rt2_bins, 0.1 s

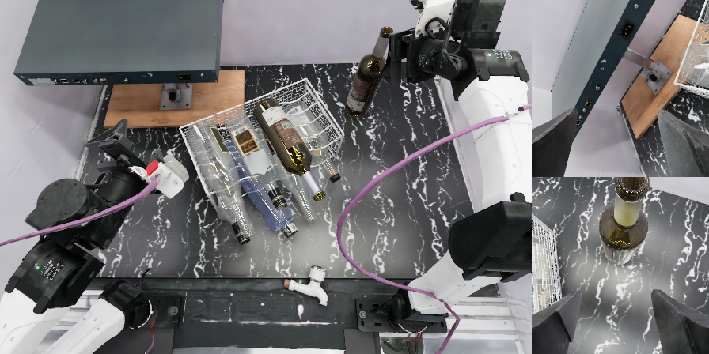R 499 -288 279, 78 23 -58, 31 -95 5, 68. L 276 227 327, 95 -30 -9, -23 -50 -84, 77. Camera -9 -7 789, 42 2 -91, 1 -100 -2

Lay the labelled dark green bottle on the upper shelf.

0 131 128 128 129 129 126 56 128 128 128 128 128 128 29
